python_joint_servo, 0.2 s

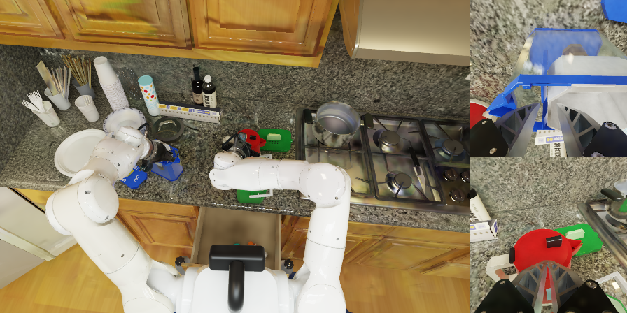R joints 33 -82 -31 -97 160 -21 -75, 579 -31 182, 79 -25 -56, -31 -95 0, 0. L joints -63 -65 95 -93 50 -22 26, 543 290 135, 45 -21 -87, 43 90 0, 20. Camera -104 6 1113, 55 1 -83, 3 -100 1
right.servo_j([0.581, -1.424, -0.535, -1.698, 2.789, -0.366, -1.309])
right.gripper.move(0.000)
left.servo_j([-1.098, -1.127, 1.661, -1.621, 0.872, -0.381, 0.462])
left.gripper.move(0.020)

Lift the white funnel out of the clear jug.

left.servo_j([-1.078, -1.126, 1.654, -1.615, 0.868, -0.373, 0.454])
